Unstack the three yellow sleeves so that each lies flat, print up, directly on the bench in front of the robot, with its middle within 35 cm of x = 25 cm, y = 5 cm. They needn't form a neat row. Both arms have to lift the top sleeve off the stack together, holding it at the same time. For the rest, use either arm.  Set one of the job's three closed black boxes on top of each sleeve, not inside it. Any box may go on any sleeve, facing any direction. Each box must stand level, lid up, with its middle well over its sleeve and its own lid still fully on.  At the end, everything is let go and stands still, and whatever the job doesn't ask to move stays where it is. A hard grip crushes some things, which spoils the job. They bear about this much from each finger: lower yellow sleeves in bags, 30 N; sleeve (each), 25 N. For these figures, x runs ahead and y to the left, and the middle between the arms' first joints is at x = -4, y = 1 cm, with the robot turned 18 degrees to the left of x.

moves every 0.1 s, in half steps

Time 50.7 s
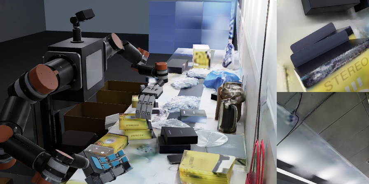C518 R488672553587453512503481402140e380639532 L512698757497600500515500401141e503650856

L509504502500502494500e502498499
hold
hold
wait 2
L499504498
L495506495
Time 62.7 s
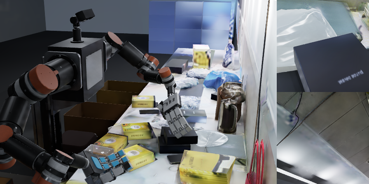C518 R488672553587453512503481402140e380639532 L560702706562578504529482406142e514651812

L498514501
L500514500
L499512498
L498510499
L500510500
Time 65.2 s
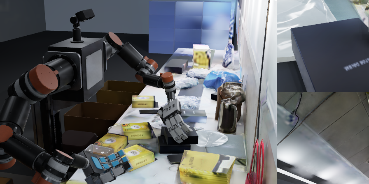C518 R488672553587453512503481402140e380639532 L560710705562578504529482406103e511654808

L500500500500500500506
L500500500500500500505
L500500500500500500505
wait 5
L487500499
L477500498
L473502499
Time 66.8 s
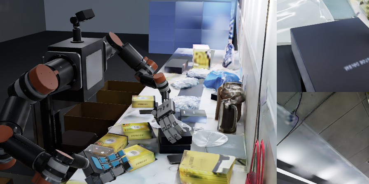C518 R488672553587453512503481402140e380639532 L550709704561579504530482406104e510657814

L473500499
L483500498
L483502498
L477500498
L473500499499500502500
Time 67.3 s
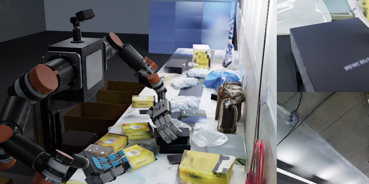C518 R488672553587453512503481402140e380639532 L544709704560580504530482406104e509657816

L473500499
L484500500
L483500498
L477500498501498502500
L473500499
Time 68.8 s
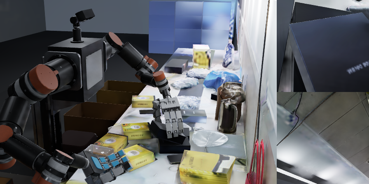C518 R488672553587453512503481402140e380639532 L541702700510599503554497416104e511655814

L519486495491480527500
L520488497491482527500
L520488499490480525500
L521490503488480524500
L520492505486482526500
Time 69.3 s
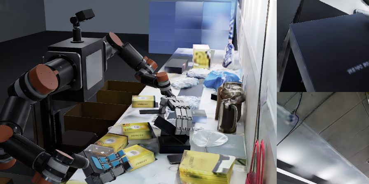C518 R488672553587453512503481402140e380639532 L546698699485599492569505428104e510656815

L520494505484482527500
L522496506486482525500
L522496511484482525500
L522498513482484526500
L521500515480486526500
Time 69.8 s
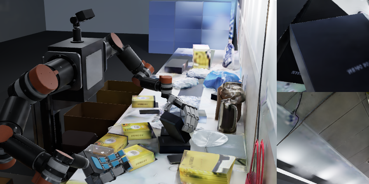C518 R488672553587453512503481402140e380639532 L552696701463589472578514439104e506662815

L521502517480486526505
L521502517480488526505
L522502519480492524500
L514502513489494513500
L511500510488494516500
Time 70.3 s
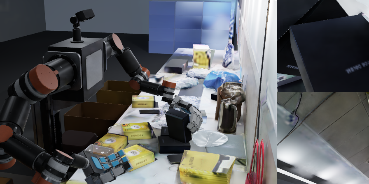C518 R488672553587453512503481402140e380639532 L557696706448571453580521443104e500668812

L512500513480492524500
L506496507477488523500
L493494498477486523500
L490488494475486523500
L492484494475488521500
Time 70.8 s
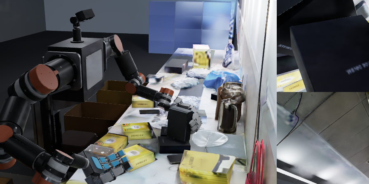C518 R488672553587453512503481402140e380639532 L557693706442545433581526447105e493673809

L492474492475488521500
L492466492475486521500
L492458492475488521500
L492452492474488519500
L492450492474486517500
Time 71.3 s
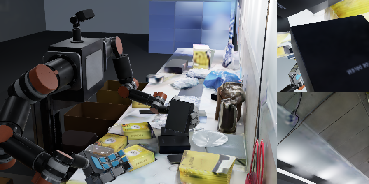C518 R488672553587453512503481402140e380639532 L555682704445515418582529451105e482679805

L492448492472488518505
L494448491473488516505
L495446491475488515505
L478442502486508510505
L458440513497528503505
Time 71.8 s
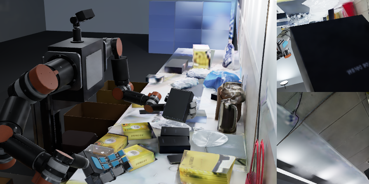C518 R488672553587453512503481402140e380639532 L551666703446490417578530445105e474682803

L473468509501520498505
L494496502503504497505
L500500500500500500505
L500500500500500500505
L500498500500500500505
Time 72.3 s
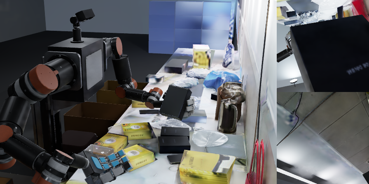C518 R488672553587453512503481402140e380639532 L549664704441492419576530442105e478681810

L500500500500500500505
L500500500500500500505
L500500500500500500505
L500500500500500500505
L481508493503504497505e497502503
L431530475513512488505e488504516
L369556461525520479505e478508533
L319574460530528473505e471508547
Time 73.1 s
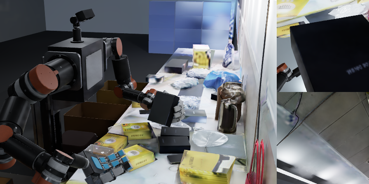C518 R488672553587453512503481402140e380639532 L533670699434507425573529439104e475682814

L287580472529536469505e469506554
L280574491525536470505e469504554
L297562507520532474506e472502551
L336542515514528482506e477500539
L402522514508516490505e488498524
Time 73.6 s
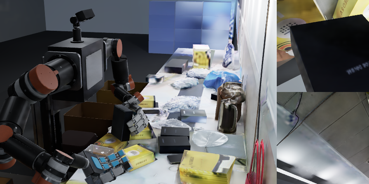C518 R488672553587453512503481402140e380639532 L477689697422542454559526424104e468683827

L467508507501506498500e496500509
L494502502
L500500500500500500505
L500500500500500500505
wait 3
L502512501507500488500
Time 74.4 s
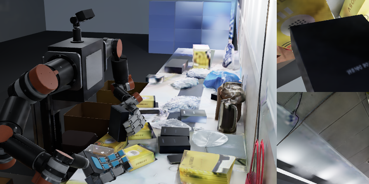C518 R488672553587453512503481402140e380639532 L474690697421542455558526423104e467683828

L505524503514498475500
L504516501510500483500
L505512503511500480500
L507514504517500471500
L495504497515508471500
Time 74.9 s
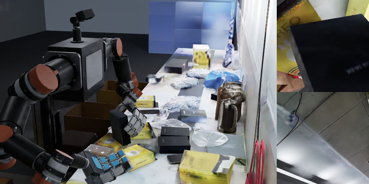C518 R488672553587453512503481402140e380639532 L476695698435567464564522426104e476679831

L485498490513514472500
L482496488513518472500
L483496490512520474500
L483498492509520473500
L484498494509522473500
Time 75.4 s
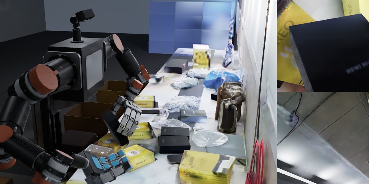C518 R488672553587453512503481402140e380639532 L471694695450585483554515417104e497668825

L484498496509522473500
L485500498507522473500
L484502500505524474500
L484502500505524472500
L486504502503524472500
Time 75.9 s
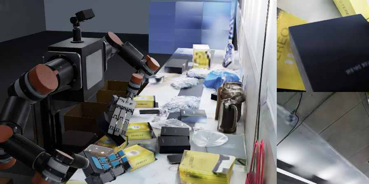C518 R488672553587453512503481402140e380639532 L466695695471596497537508408104e512652814

L487504506501524473500
L488506508501522475500
L488506508500524475500
L490508509497524474500
L492508510497522474500
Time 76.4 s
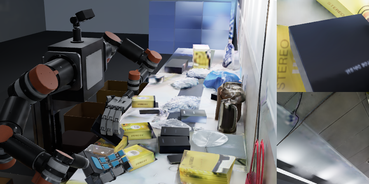C518 R488672553587453512503481402140e380639532 L462697698496600500516501401104e518641807

L494510510497522474500
L498512509495524472500
L503512510493522473500
L505512509493520475500
L506514509493520473500
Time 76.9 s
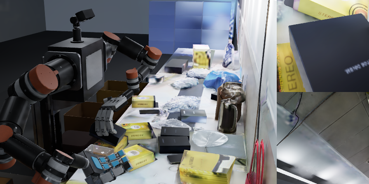C518 R488672553587453512503481402140e380639532 L462700700522597492494493400104e520636803

L508516508490520472500
L507518511489518474505
L509518510487516475505
L505522509486514473500
L501524510486512473500e499504502
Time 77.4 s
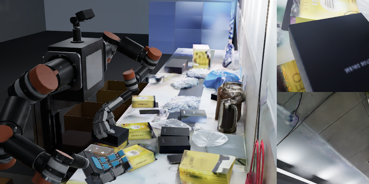C518 R488672553587453512503481402140e380639532 L465705703545586475475485404104e520636804

L498514507492506486500
L499506502
L503504503500500500538
L504502507500500500538
L503500503500500500521
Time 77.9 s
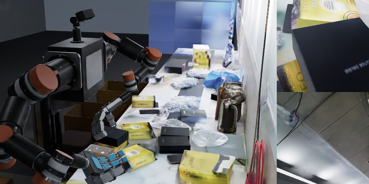C518 R488672553587453512503481402140e380639532 L465707704548584473473484405133e520637805

L500500500500500500511
L500500500500500500505
hold
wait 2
L500488500
L500476500
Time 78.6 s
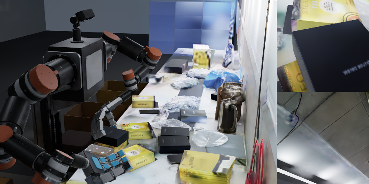C518 R488672553587453512503481402140e380639532 L465705704547584473473484405140e520634805

L502462499
L502450499
L528442505509508502500
L556440508516516504500
L567436503516518504500
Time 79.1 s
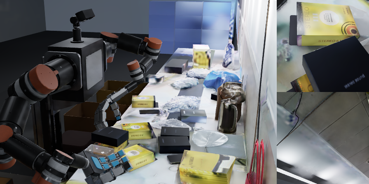C518 R488672553587453512503481402140e380639532 L472690706542587476465492407140e524621804

L565436503518516505500
L539464498509508502500
L511492495
hold
hold
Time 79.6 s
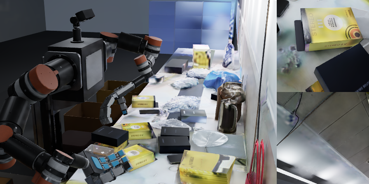C518 R488672553587453512503481402140e380639532 L478684706540589479460497408140e524622804

hold
L526496472492490500500e499516502
L602492410474466497500e490552503
L699502376463440493500e480588501
L768538409467420492500e468606504
L781588482483414492500e460606507
